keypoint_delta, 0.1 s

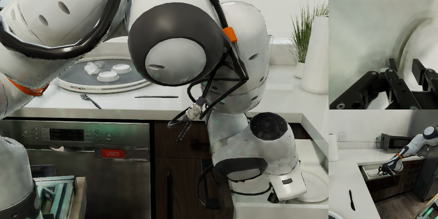R 341 558 697, 39 82 42, 57 -57 59, 28. Camera 667, 0 40 91, 100 0 0

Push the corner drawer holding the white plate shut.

R502493498502500499507493503
